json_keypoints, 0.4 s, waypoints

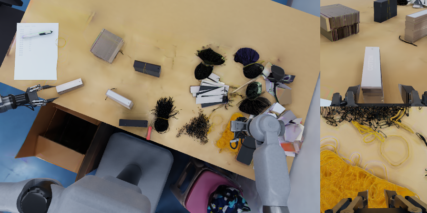R 473 -388 52, -1 5 -100, 95 32 1, 23. L 330 466 41, 59 -69 -42, -75 -66 2, 56. Camera 337 -68 1137, 10 3 -99, 36 -93 0
{"right": {"points": [473.8, -393.0, 171.8, 452.6, -394.3, 51.8, 493.2, -380.7, 52.1]}, "left": {"points": [258.5, 548.2, 91.5, 301.2, 440.7, 41.8, 358.2, 490.9, 40.3]}}

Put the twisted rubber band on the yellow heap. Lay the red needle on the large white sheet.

{"right": {"points": [473.9, -339.9, 174.5, 456.7, -327.5, 55.0, 492.6, -326.1, 55.4]}, "left": {"points": [292.5, 472.2, 179.9, 296.0, 374.5, 100.6, 366.8, 400.6, 107.9]}}
